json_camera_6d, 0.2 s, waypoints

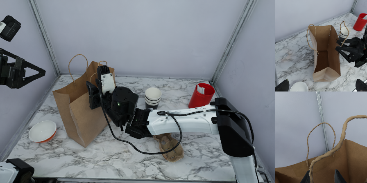R -165 -31 557, -63 -63 46, 73 -28 63, 34. L -293 -66 411, 41 -6 91, 85 37 -37, 94. Camera 682, 4 -75 -66
{"right": {"position": [-0.165, -0.031, 0.557], "rotation": [0.265, -0.728, -0.632, 0.729, -0.277, 0.625], "gripper": 0.034}, "left": {"position": [-0.293, -0.066, 0.411], "rotation": [0.320, -0.926, -0.202, 0.852, 0.374, -0.366], "gripper": 0.094}}

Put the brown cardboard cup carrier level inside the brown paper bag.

{"right": {"position": [-0.139, -0.014, 0.534], "rotation": [0.290, -0.716, -0.635, 0.725, -0.269, 0.634], "gripper": 0.035}, "left": {"position": [-0.293, -0.066, 0.411], "rotation": [0.320, -0.926, -0.202, 0.852, 0.374, -0.366], "gripper": 0.094}}
